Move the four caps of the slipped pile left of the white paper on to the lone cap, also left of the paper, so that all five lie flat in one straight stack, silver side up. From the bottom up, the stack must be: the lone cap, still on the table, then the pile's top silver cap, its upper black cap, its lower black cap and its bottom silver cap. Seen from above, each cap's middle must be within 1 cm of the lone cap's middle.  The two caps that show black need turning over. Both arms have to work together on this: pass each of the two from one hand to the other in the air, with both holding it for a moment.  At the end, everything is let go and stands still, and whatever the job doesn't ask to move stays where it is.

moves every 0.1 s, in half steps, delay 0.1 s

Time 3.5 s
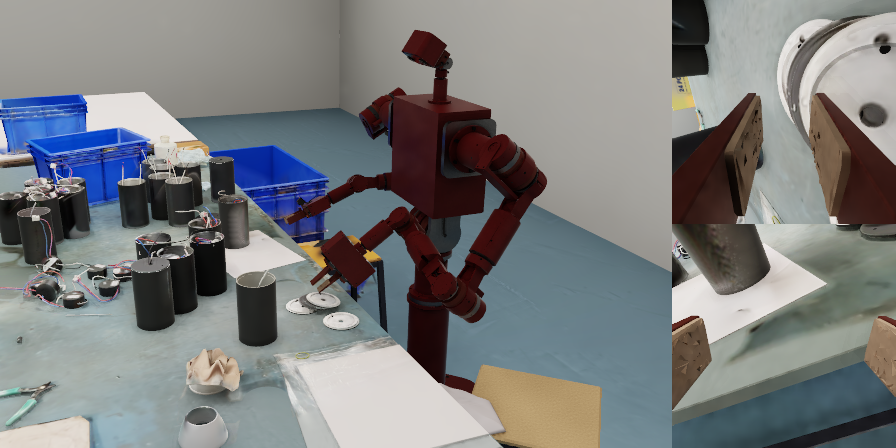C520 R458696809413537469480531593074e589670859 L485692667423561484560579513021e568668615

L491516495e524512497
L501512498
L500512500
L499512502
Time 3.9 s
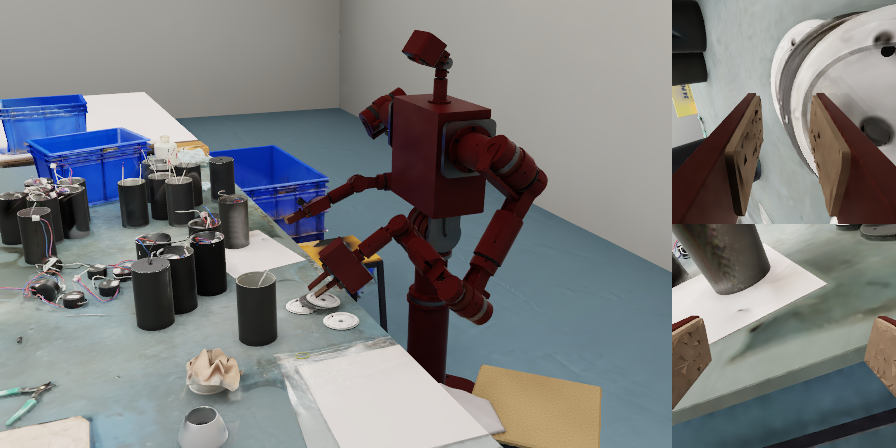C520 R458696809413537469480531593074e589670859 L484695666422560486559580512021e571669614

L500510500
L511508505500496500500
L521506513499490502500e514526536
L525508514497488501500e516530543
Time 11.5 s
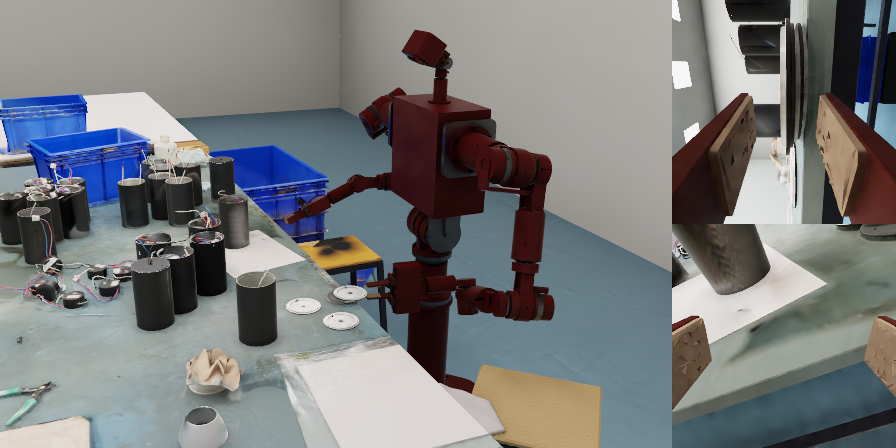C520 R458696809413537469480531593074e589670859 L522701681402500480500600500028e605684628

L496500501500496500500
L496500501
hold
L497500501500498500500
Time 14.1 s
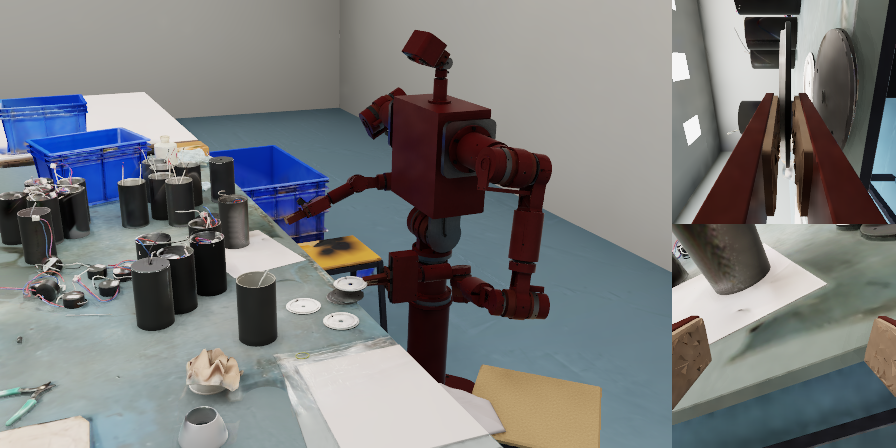C520 R458696809413537469480531593074e589670859 L520694683403500475500600500005e604685632

hold
hold
L492496479502492494496e499500497
L478486428507474483496e497498495
L471480382513460471496e496498492
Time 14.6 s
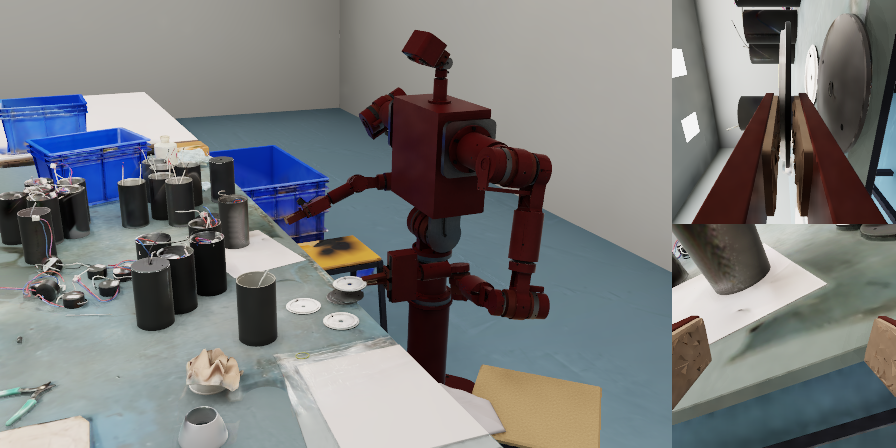C520 R458696809413537469480531593074e589670859 L518692675406506466506600502005e603685631

L481486373518460464496e497498491
L495490394519468466496e498498493
L502494434515480478496e499500497
L503496478507494492496e500500500
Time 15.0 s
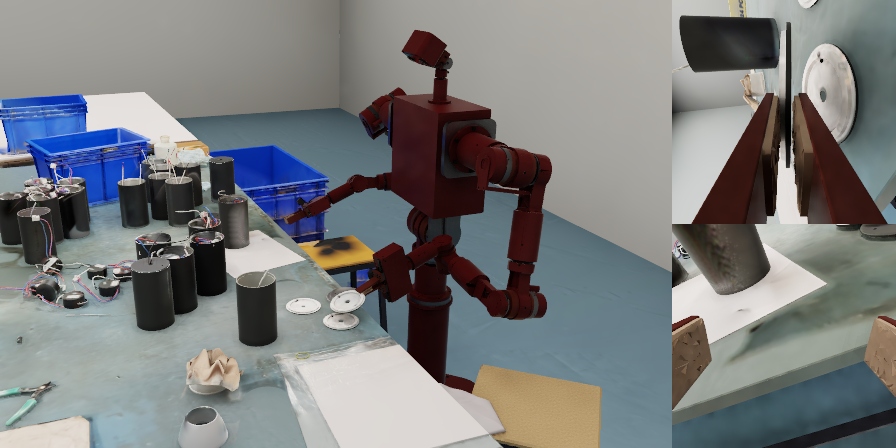C520 R458696809413537469480531593074e589670859 L515689652421531447526595518005e603684629

hold
hold
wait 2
L492510498
L485518493
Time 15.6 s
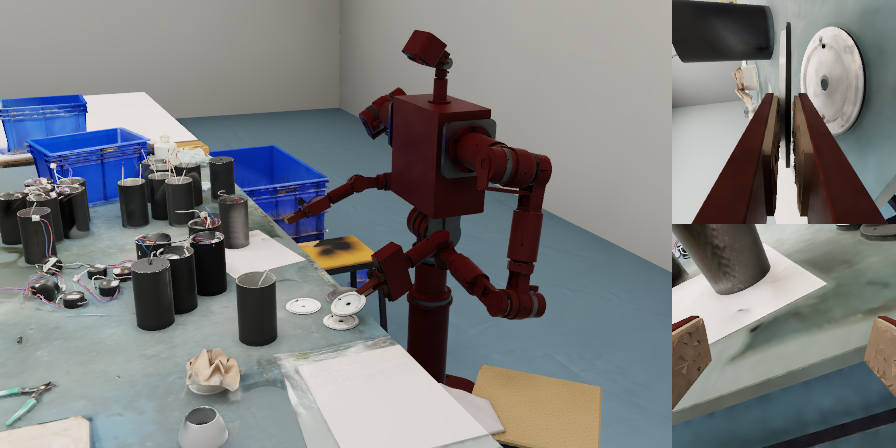C520 R458696809413537469480531593074e589670859 L515690652422532447527595518005e603684629

L489512495
L489512495
L488518492
L491512495
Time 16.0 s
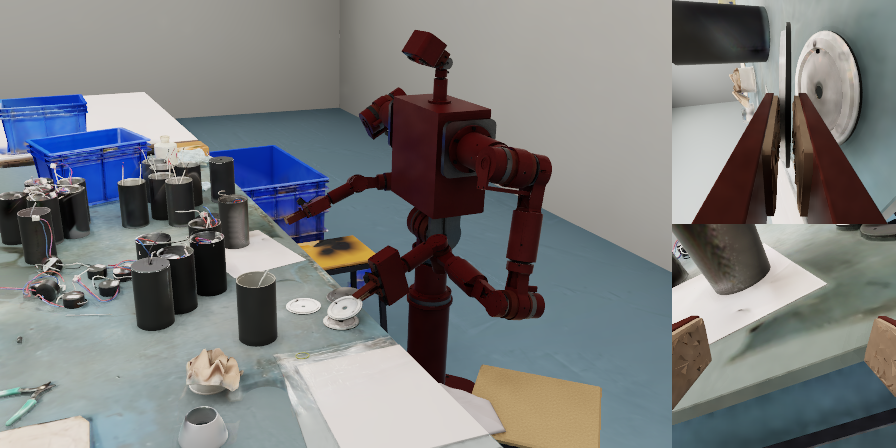C520 R458696809413537469480531593074e589670859 L513693651421532447527595518005e602684628

L495508496
L497510497
L499502497499500502514e509502505
L498494499497500503514e508502507
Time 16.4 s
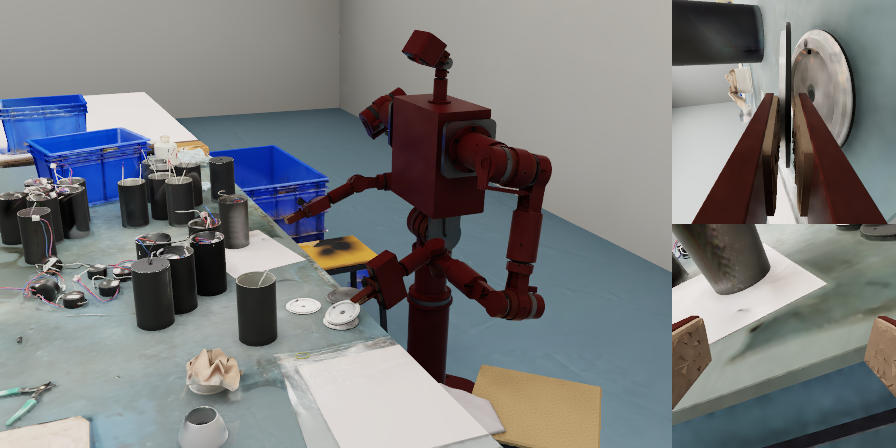C520 R458696809413537469480531593074e589670859 L511694650421532447526595518013e602684627

L498496499497500503519
L498494499496500505514
L498494499496500505517
L498494499496500505513
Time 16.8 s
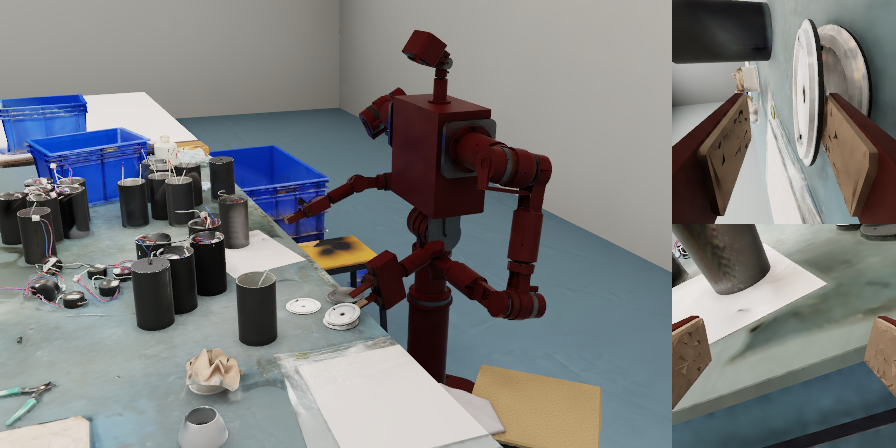C520 R458696809413537469480531593074e589670859 L511693650421528446523596516043e603684627

L498494499498500506517
L498492499499500504514
L499492497497500501514
L497492497499500502510
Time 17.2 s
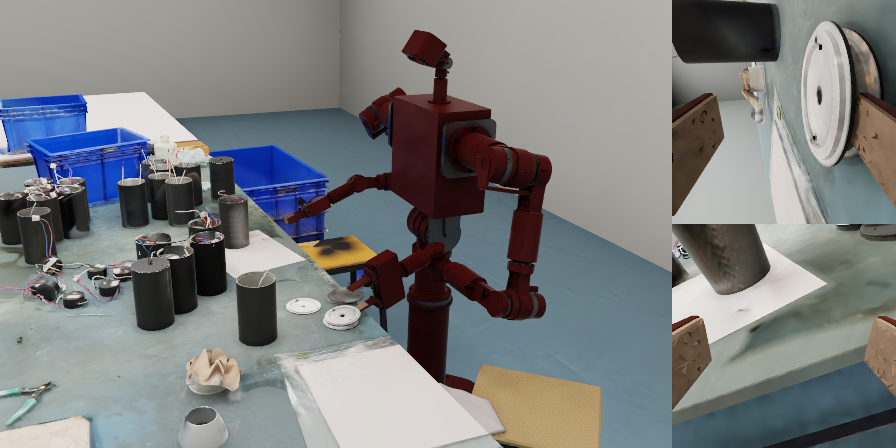C520 R458696809413537469480531593074e589670859 L511692650420525446521597515068e603684627

L493496496
L493500496
L495500496
hold
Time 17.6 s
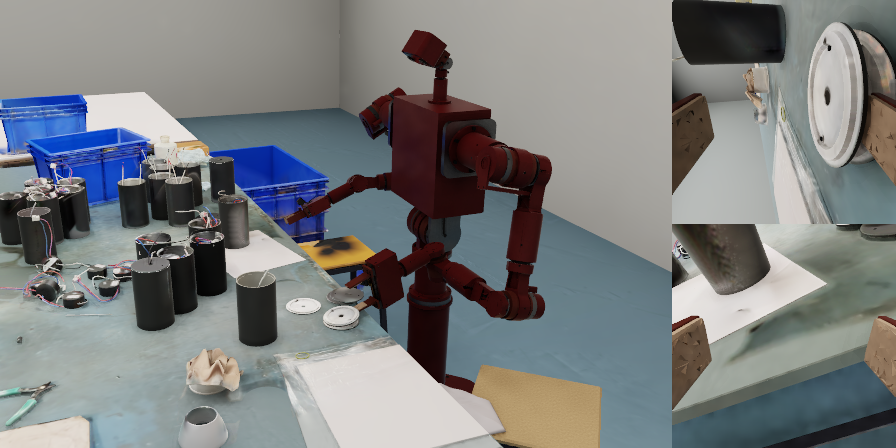C520 R458696809413537469480531593074e589670859 L510691649419524446520597514070e602684627

L502500501
L505500504
L512500508
L519500512
L522498515
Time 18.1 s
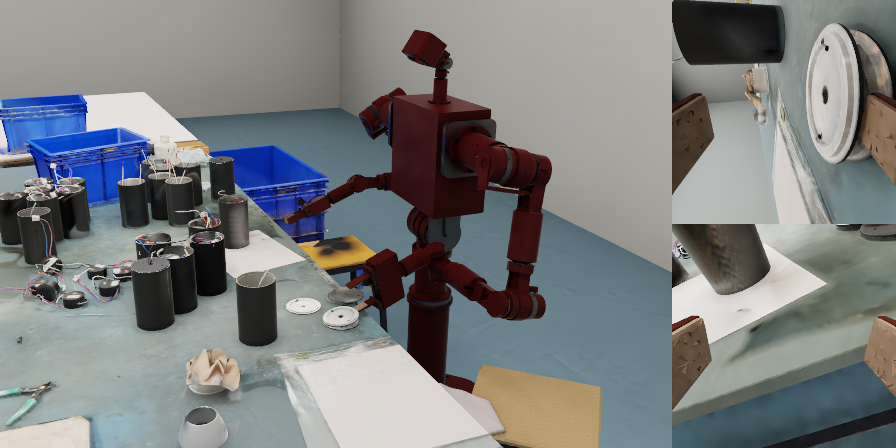C520 R458696809413537469480531593074e589670859 L511691650419524446520597514070e603684627

L521494515
L515496519497502501460
L511500526497506503460
L508500528498508506483
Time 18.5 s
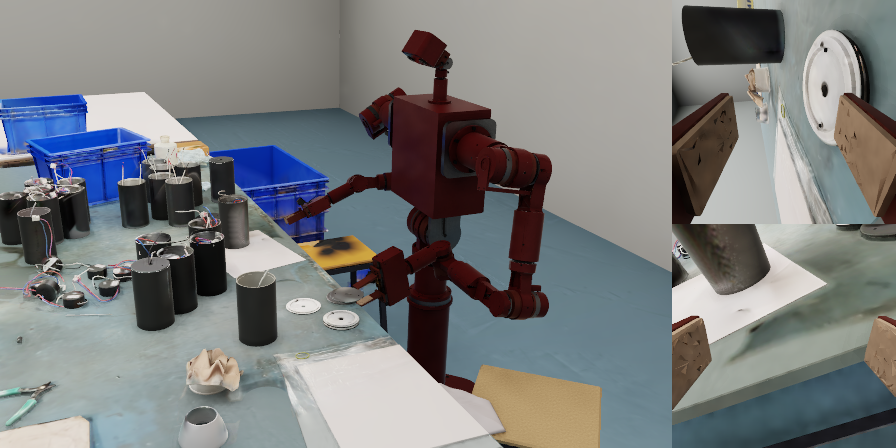C520 R458696809413537469480531593074e589670859 L515691654418523447519597512034e605685629

L507500519499506504494
L507500519499506504500
L507500525498508506500
L506500527496510505500
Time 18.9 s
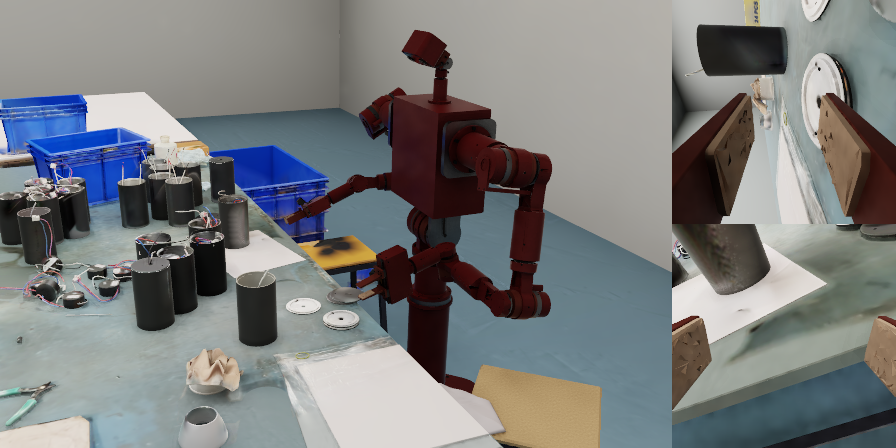C520 R458696809413537469480531593074e589670859 L516690659415519451516598511029e606685630

L506502521497506503500
L506502521499506504500e511502505
L507502525498508506500
L508504528496508505500
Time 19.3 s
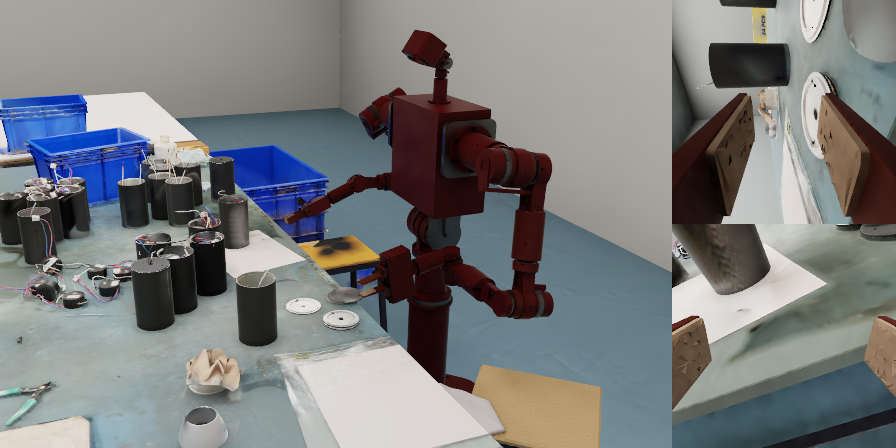C520 R458696809413537469480531593074e589670859 L518691664412515456513599508029e607685630

L507504519497506503500
L507504519499506504500
L507504525498508506500
L506504527498508506500
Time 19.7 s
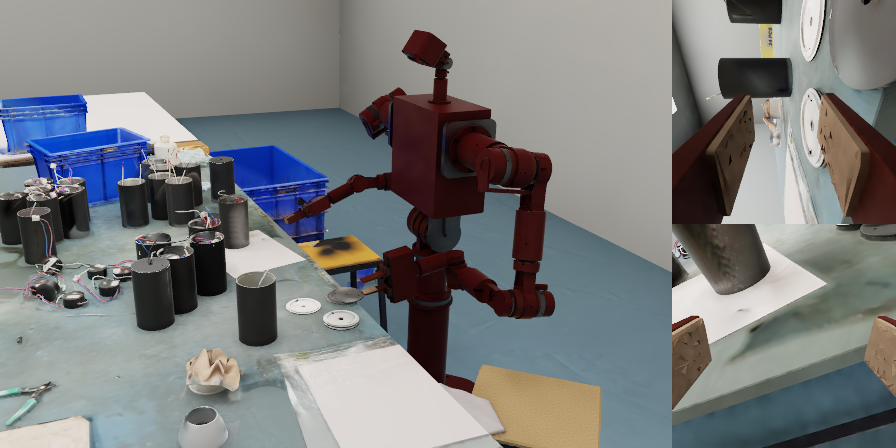C520 R458696809413537469480531593074e589670859 L519691669409511460510599506029e607685631

L505504518499506504500
L505506518498506506500
L507508523496508505500
L507508523497508503500
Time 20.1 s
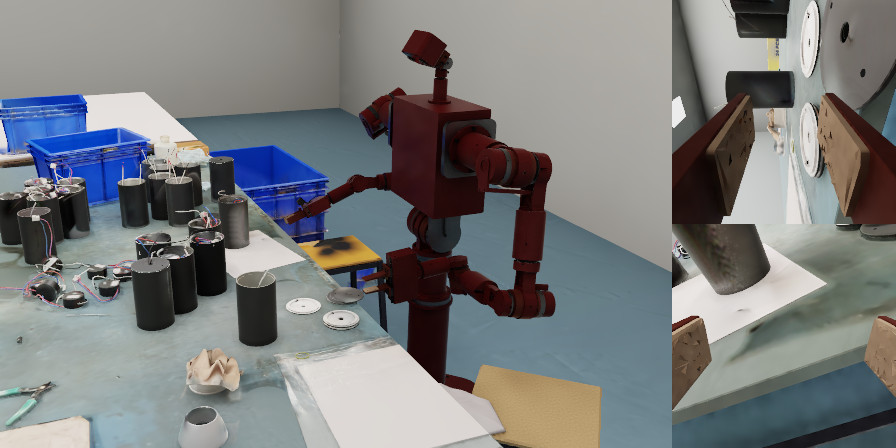C520 R458696809413537469480531593074e589670859 L520693674407507465506600504029e607685631

L506506521499506504500
L505508516499506504500
L504510514499506504500
L502510513497504503500
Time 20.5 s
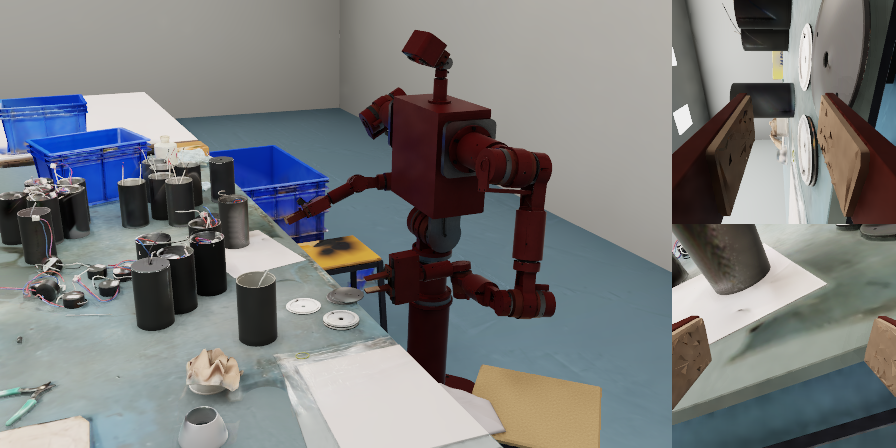C520 R458696809413537469480531593074e589670859 L521695677405504469504600503029e607685631

L503508511497504503500
L505506512
L503506509499504502500
L503506505
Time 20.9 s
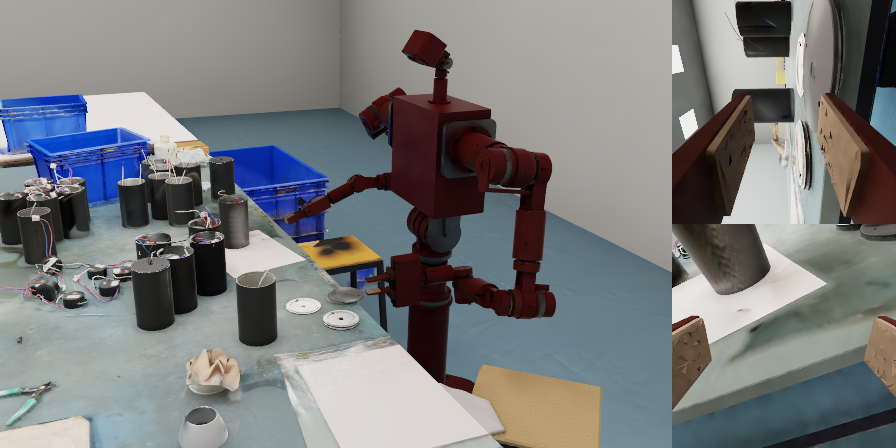C520 R458696809413537469480531593074e589670859 L522697679404502471502600501029e607685631

L501506504
L501508504499500502500
L501508503
L501506503
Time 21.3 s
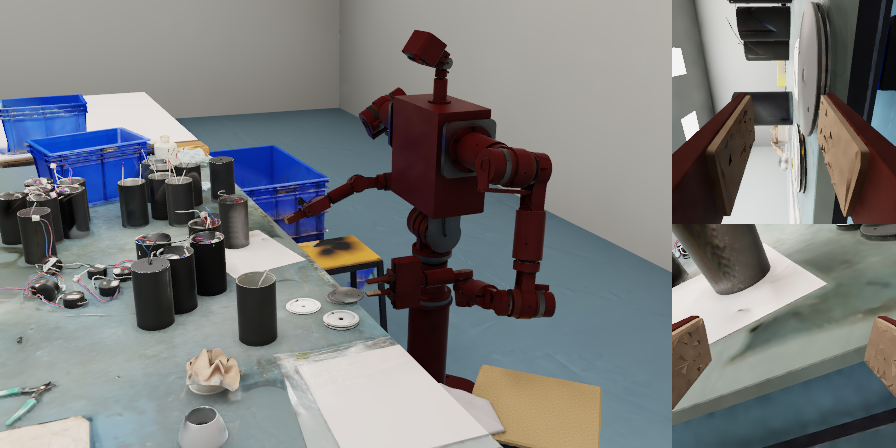C520 R458696809413537469480531593074e589670859 L522698680404501472501600500029e607685632

L501506503
L501506503500502500500
L501504503
L501504503
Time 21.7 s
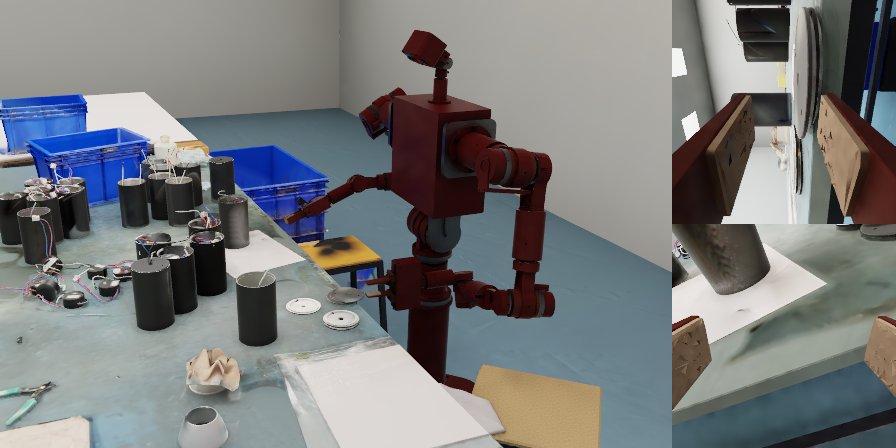C520 R458696809413537469480531593074e589670859 L522699680404501473501600500029e607685632

L501504503
L499504502
L499504502
L501504503499502502500
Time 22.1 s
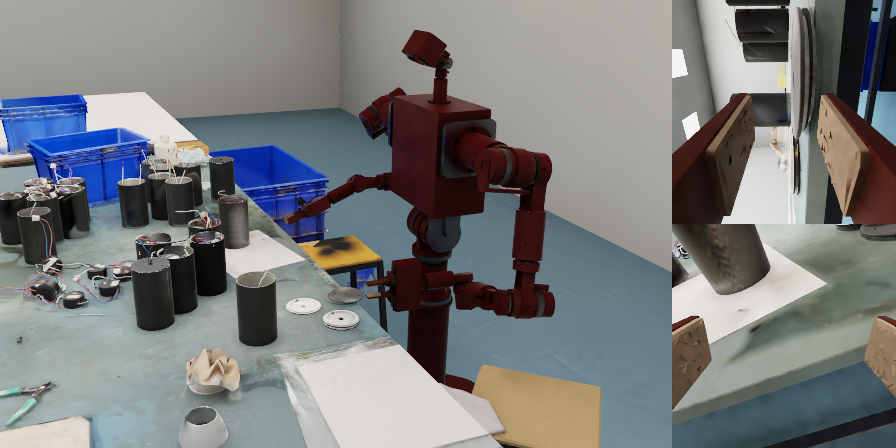C520 R458696809413537469480531593074e589670859 L522700680404501473501600500029e607685632

L501504503
L501504503
L501504503
L501504503
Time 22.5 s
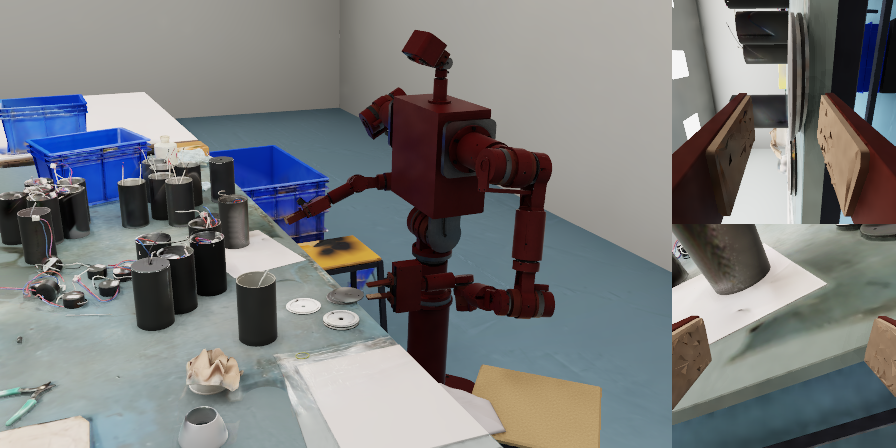C520 R458696809413537469480531593074e589670859 L522701681404500473500600499029e607685632

L500504500
hold
hold
hold
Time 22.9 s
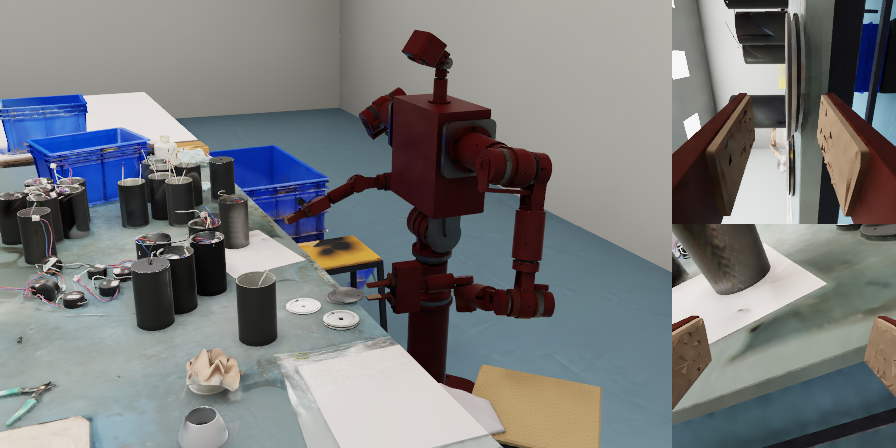C520 R458696809413537469480531593074e589670859 L522702681404500474500600500029e607685632

hold
L496500499
L492502498
L492502498
L494500498
L494500498
L494500498
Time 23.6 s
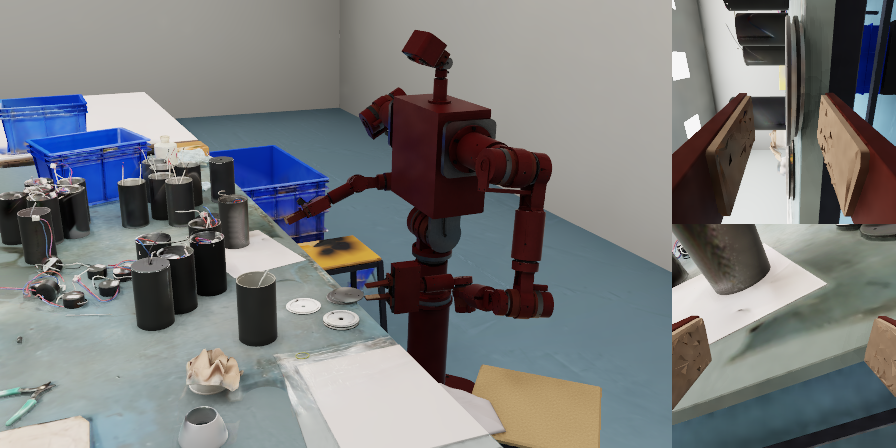C520 R458696809413537469480531593074e589670859 L521702681403500474500600499029e606685632

L494502500
L494502500
L494500498
L496500499
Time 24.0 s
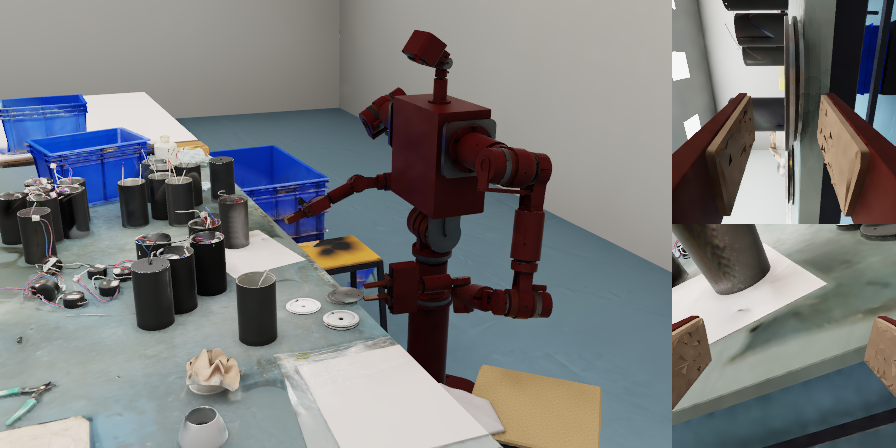C520 R458696809413537469480531593074e589670859 L520702681403500474500600499029e605685632

L498500499
L496500499
L494502498
L496502499
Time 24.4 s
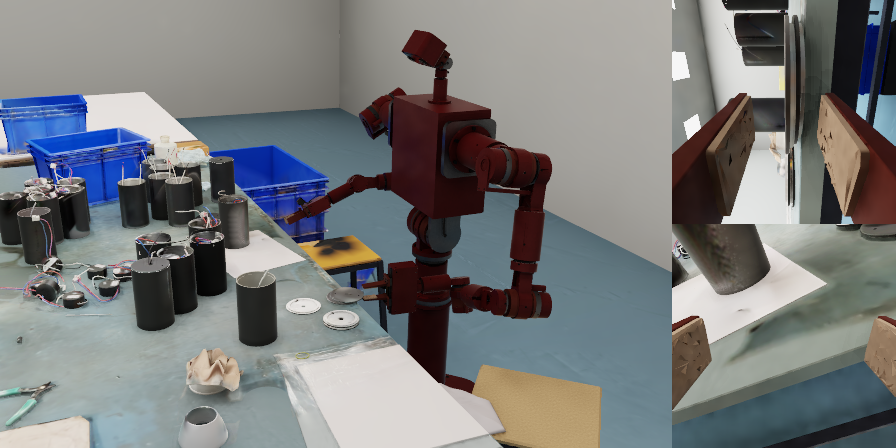C520 R458696809413537469480531593074e589670859 L519702681403500474500600499029e605685632

L496500499
L496500499
L496500499
L494500498
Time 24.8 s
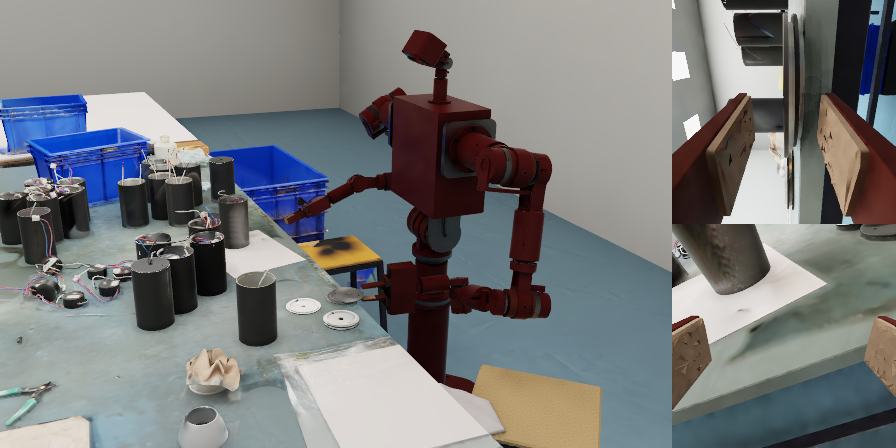C520 R458696809413537469480531593074e589670859 L518702680403500474500600499029e605685632

L496502499500500500472
L500502500500500500472
hold
hold
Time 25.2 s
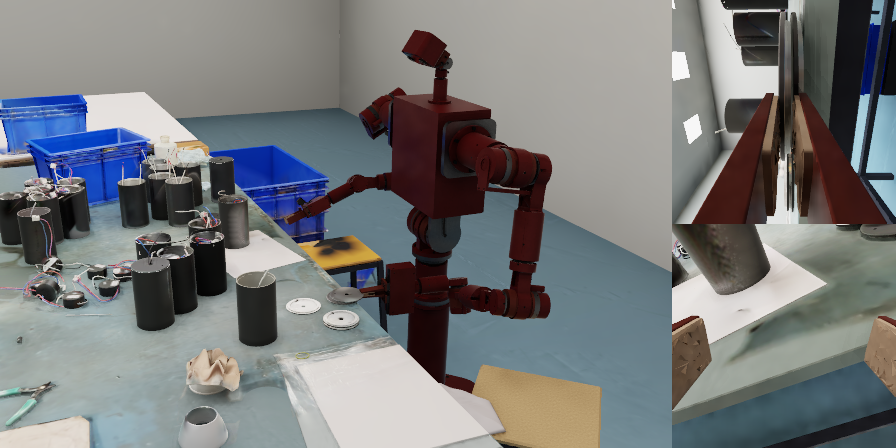C520 R458696809413537469480531593074e589670858 L518702680403500474500600499005e604685632

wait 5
R499498497500500500461 L500488500
R499498496500500500461 L500478500
R500498494500500500486 L496474499485500495496
R498498493 L490476497469500492496
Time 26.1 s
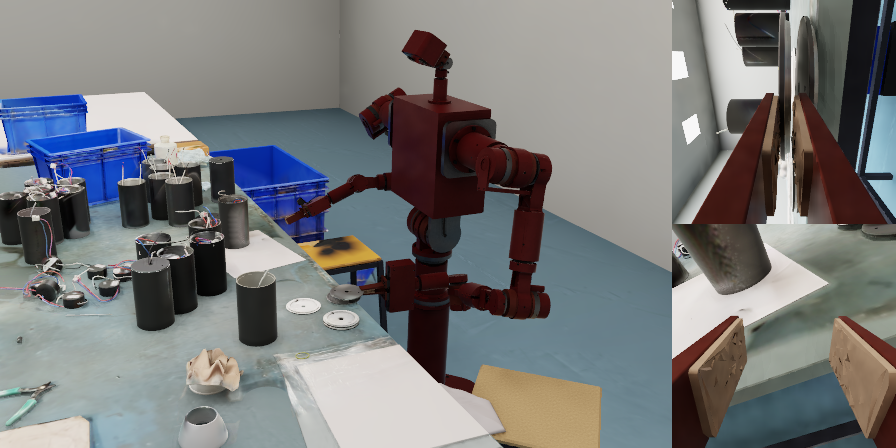C520 R458696808413538469480531593038e589670858 L517699681403501474502600495005e604685632

R497498495 L489476496465500491496
R497496495 L490476497463500491496
R499496496 L490476497465500491496
R500498494 L490476497465500491496
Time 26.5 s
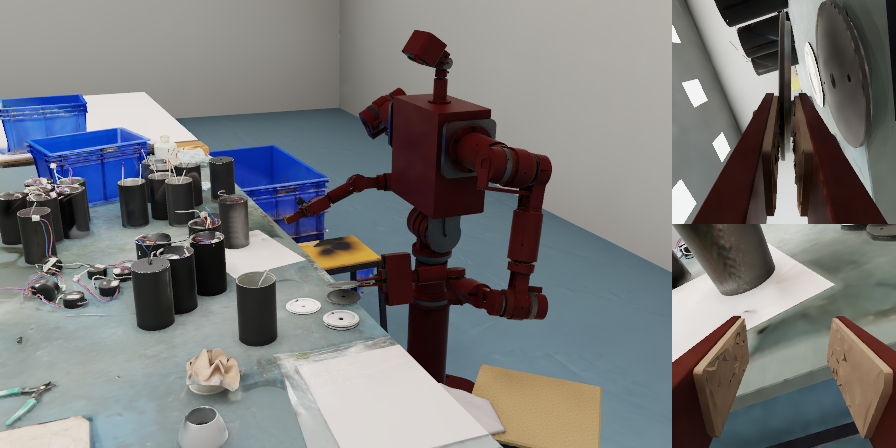C520 R458695807413538469480531593037e589671856 L515693681403500474508594467005e602685630

R498498493e502506480 L490476497465500491496
R498498493e503506478 L489476496465500491496
L494486498481500494496
R499498497 L494488498483500495496
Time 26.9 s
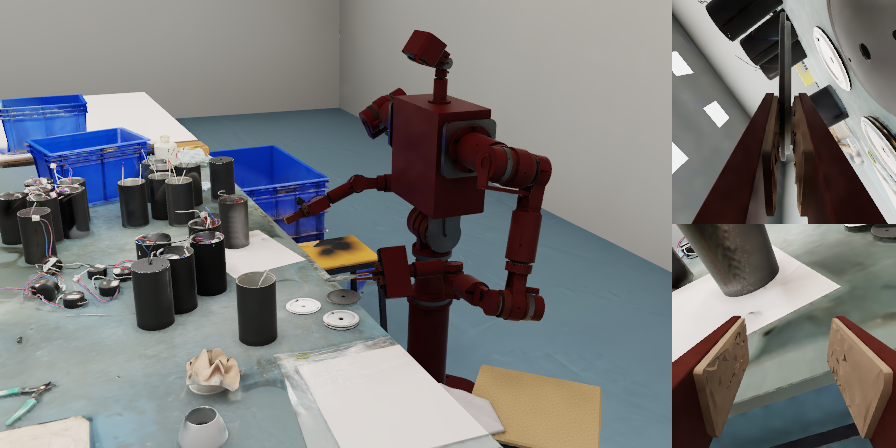C520 R458695806413538469480531593037e589672853 L513689680403500475514584447005e600684629

R499498497 L492482498473500494496
R499498496 L494484498478500495496
R499498497 L494488498481500494496
R499498497 L494486498477500493496
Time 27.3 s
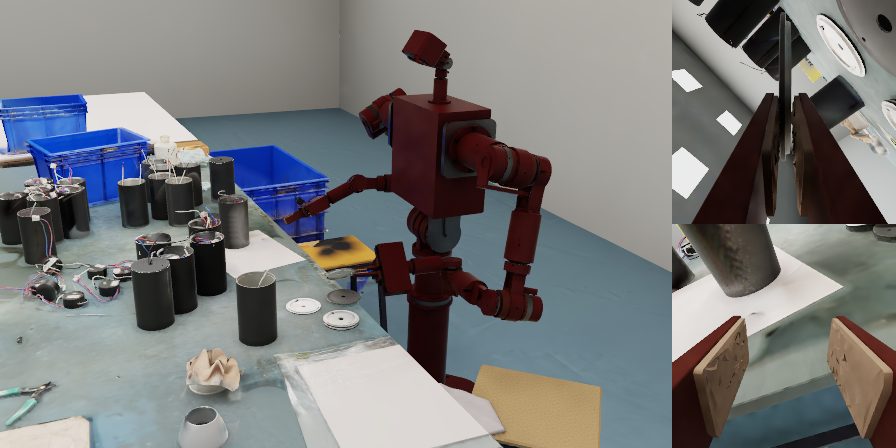C520 R458694805413538469480531593037e589672852 L512686680403500475517572433005e599684629

R499498496 L494484498478500495496
L496492499489500496496
L496492499489500496496
R499498497e503502482 L496490499484500497496
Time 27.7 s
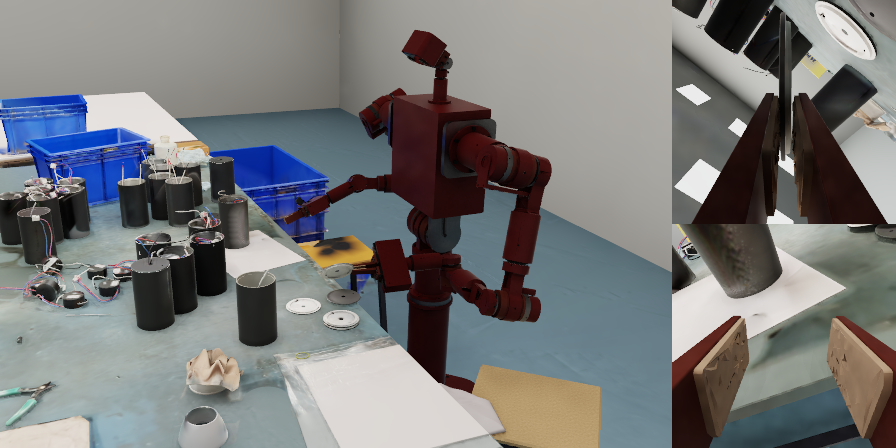C520 R458694805413538469480531593037e589672851 L511684680403500475520562424005e597684628

Re504502480 L494488498484500497496
L496490499485500495496
R499500497 L496492499489500496496
R499498496 L498496499455500488496
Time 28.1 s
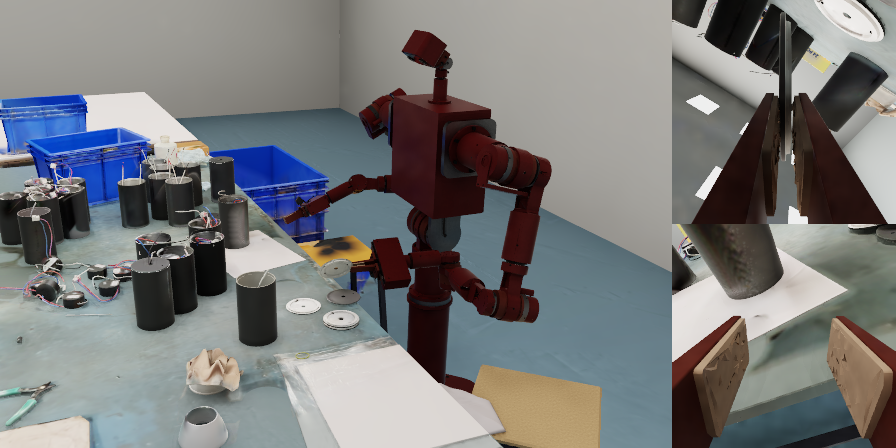C520 R457693804413537469480531593037e589673848 L510682680403500475521553418005e596684628

R500498494 L500498500420500480496
R498498493 L500500500413500477496
R497496495 L498500499417500478496
R499498497 L498500499454500488496
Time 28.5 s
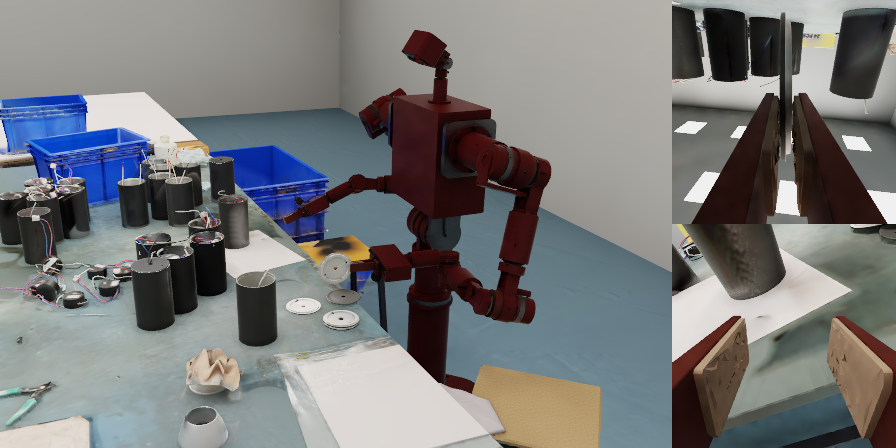C520 R457693803413538469480531593037e589673847 L510681679403500475525489404005e593683627

R499498496 L500500500457500489496
R499498496e502502480 L500500500440500484496
R499498496e504502480 L500498500448500486496
R499498496 L500498500445500487496
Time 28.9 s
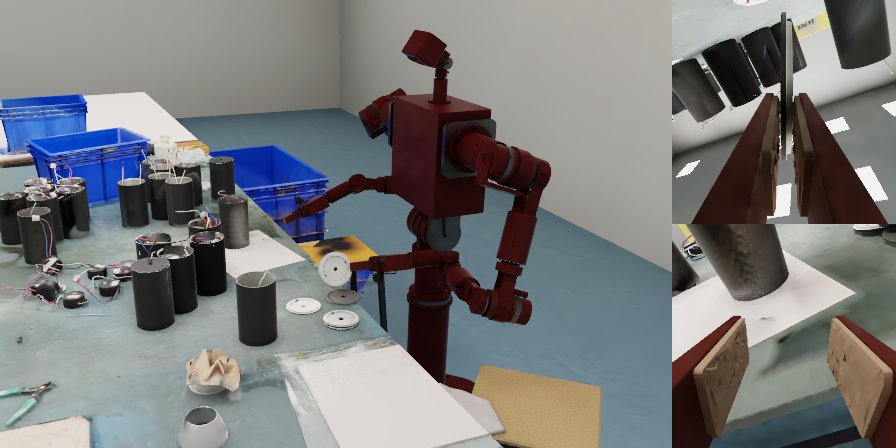C520 R457693802413537469480531593037e589673845 L510681679403500475522453415005e591682627

R499498496 L500500500438500485496
R499498497 L500500500444500485496
R499500496 L500500500446500485496
R497498495 L498500499440500484496
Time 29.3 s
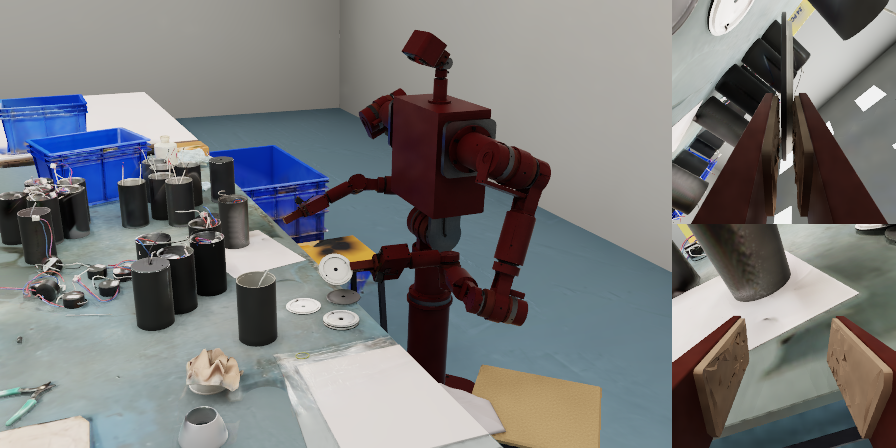C520 R457692802413538469480531593037e589674843 L510682679403500475514418445005e588682626

R497498495 L498500499444500485496
R499498496 L500498500443500487496
R499498496 L500498500438500485496
Re501502482 L500500500444500485496e369452510
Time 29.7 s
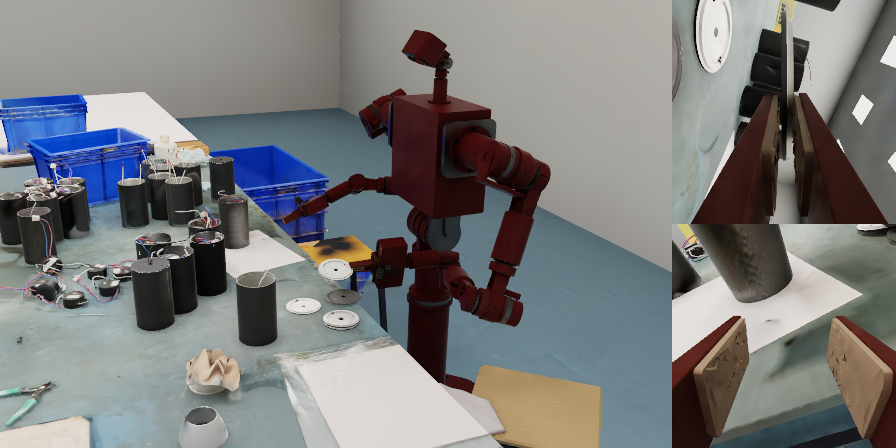C520 R456692801413538469480531593037e589674842 L510682679403500474503401488005e582679627

Re503500484 L500500500473500494496e378454510
L493490496491500501496
hold
hold
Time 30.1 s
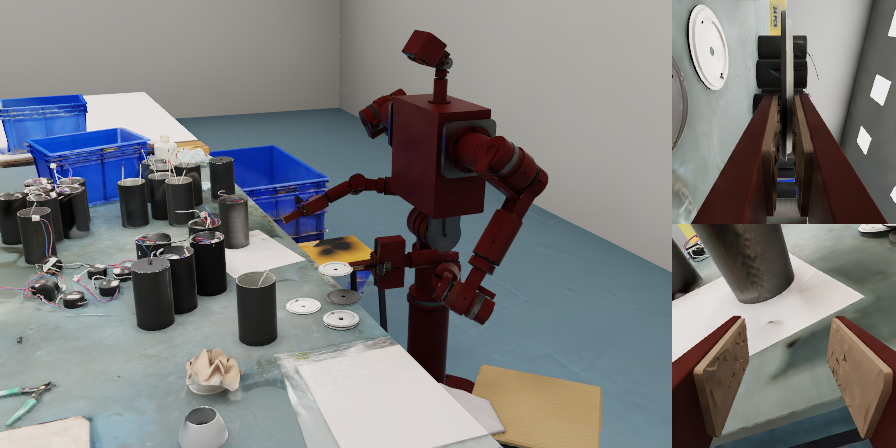C520 R456692800413537469480531593037e589675840 L510681679403500474500400500005e569675628

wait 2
R498498487496498501500e497502497
R499494449484492499500e487510494
R500486404470486497500e475518492
R505474361458480495500e463524491
R516464331448472492500e452530487
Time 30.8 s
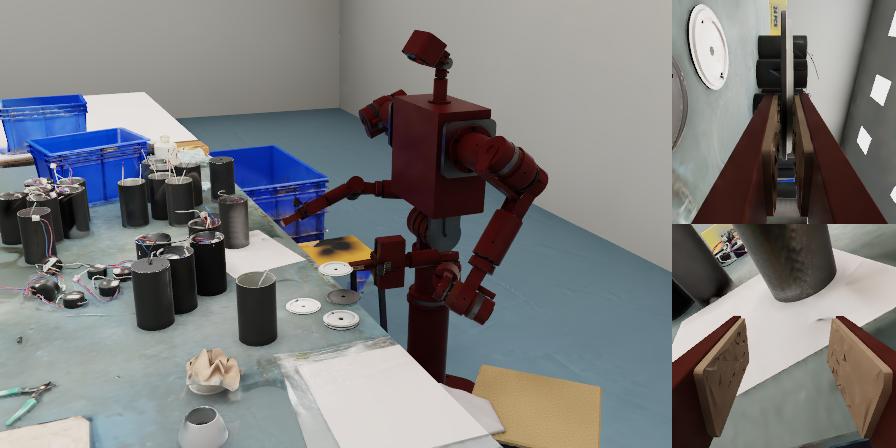C520 R457689782417531453473550582036e584678838 L510681679403500474500400500005e569675628

R531454311443466489500e443532487
R546446303440462484500e433534486
R565444304441458480500e425534485
R580450315447454475500e421530486
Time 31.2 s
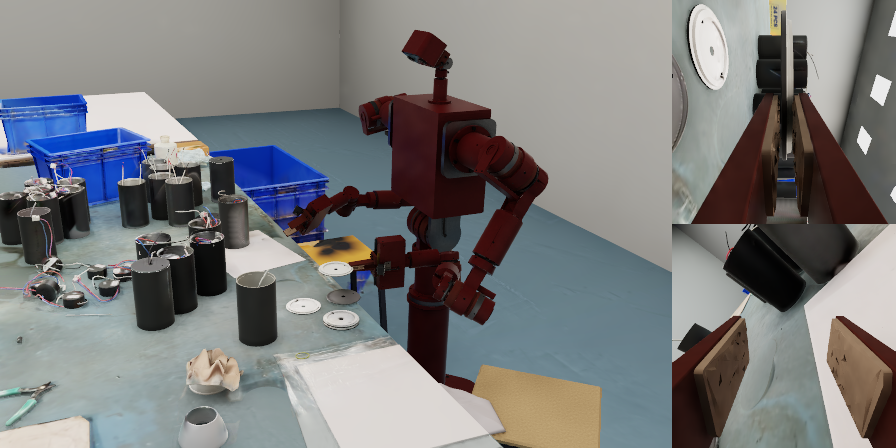C520 R467679740438513423464583543036e571684835 L510681679403500474500400500005e569675628

R590460331454454471500e415528484
R594474351463454470500e412522486
R591492375474456469500e414518486
R583508402482462469500e420512488
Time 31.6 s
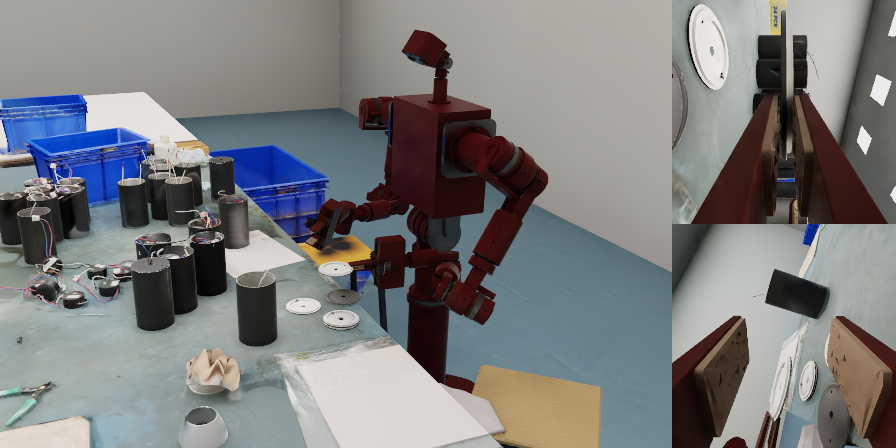C520 R487674707469499405477597506036e554689832 L510681679403500474500400500005e569675628

R574520422490468472500e425506492
R556530442498474474500e431504491
R540530460501480482500e445500494
R527526473502486488500e460500494
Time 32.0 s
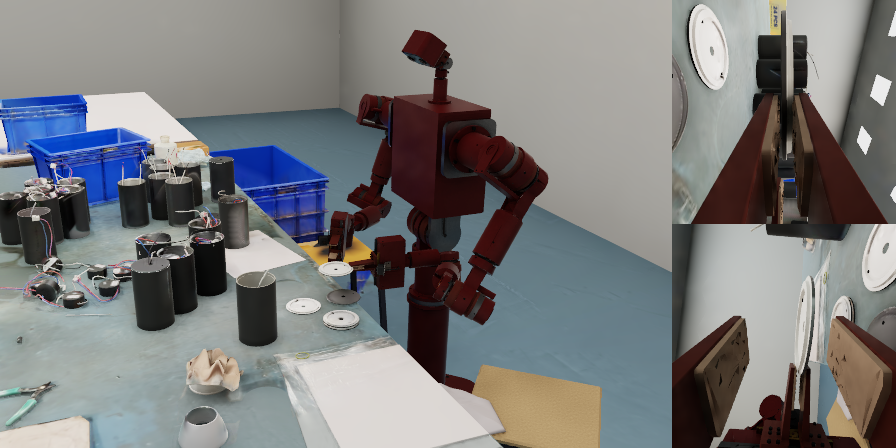C520 R500679694489499401496600500036e540690830 L510681679403500474500400500005e569675628

R513516485500492492500e476498497
R504504495e490500499
hold
hold
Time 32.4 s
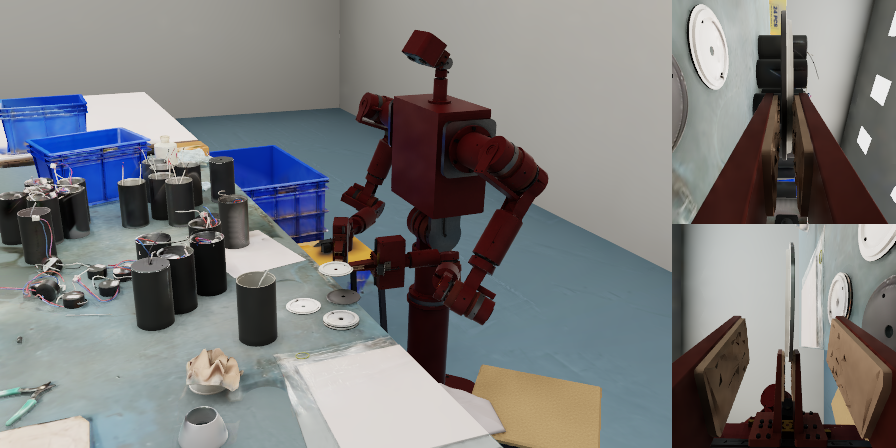C520 R502681692493500400500600500036e536690830 L510681679403500474500400500005e569675628

hold
hold
R497500495500500500483
R497500489500500500483
R500502487500500500495
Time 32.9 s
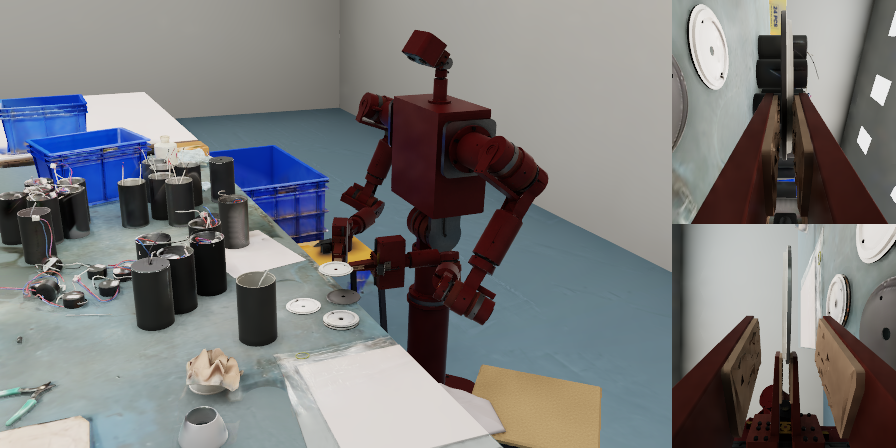C520 R501682692492500400500600500021e535690829 L510681679403500474500400500005e569675628

R499500489
R499500491
R499500491
R500500492
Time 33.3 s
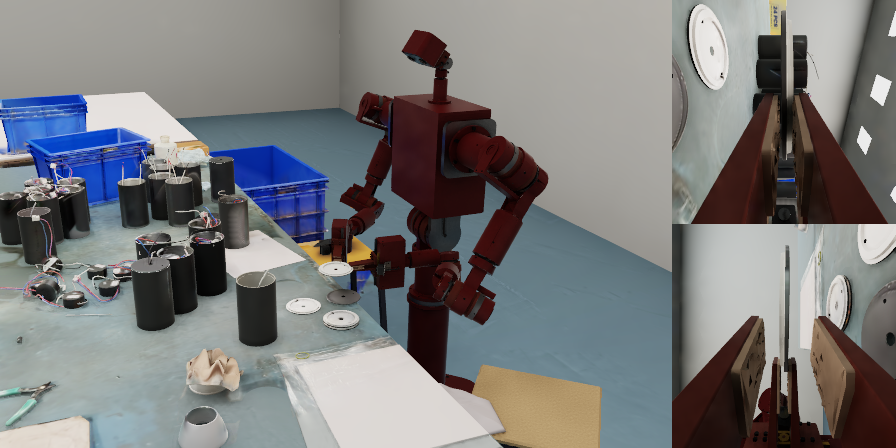C520 R501682690492500400500600500021e535690827 L510681679403500474500400500005e569675628

R499500496
R499500496
R500500494
R500500494
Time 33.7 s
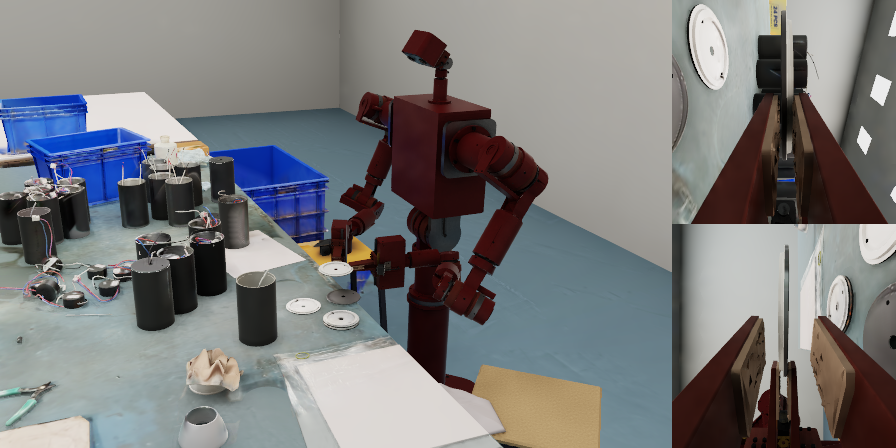C520 R501682688492500400500600500021e535690826 L510681679403500474500400500005e569675628

R500500494
R500500494
R499500496
R499498496
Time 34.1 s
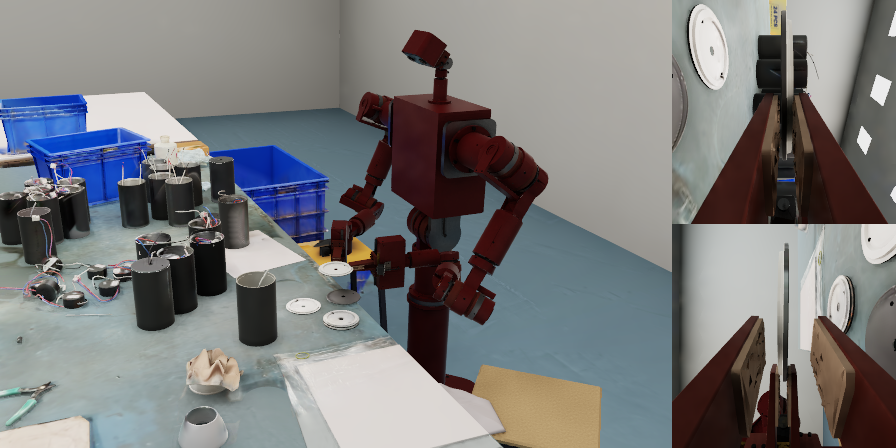C520 R501682687492500400500600500021e535690825 L510681679403500474500400500005e569675628

R500500494
R500500494
R499500496
R499500496
